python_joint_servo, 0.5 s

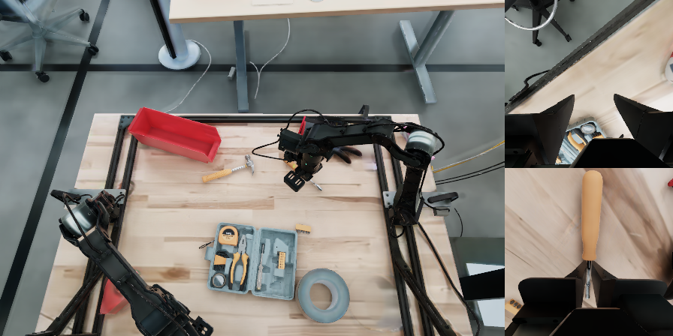R joints -26 108 64 -47 0 18, 140 -179 18, -1 0 -100, 72 -69 0, 5. L joints -46 122 99 -67 0 77, -295 179 77, 0 0 -100, 55 83 0, 65. Camera -309 -19 1014, 43 2 -90, 1 -100 -2
right.servo_j([-0.450, 1.881, 1.108, -0.813, 0.000, 0.309])
right.gripper.move(0.005)
left.servo_j([-0.799, 2.124, 1.722, -1.162, -0.006, 1.342])
left.gripper.move(0.065)

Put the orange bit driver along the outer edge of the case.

right.servo_j([-0.449, 1.810, 1.194, -0.967, -0.001, 0.307])
right.gripper.move(0.000)
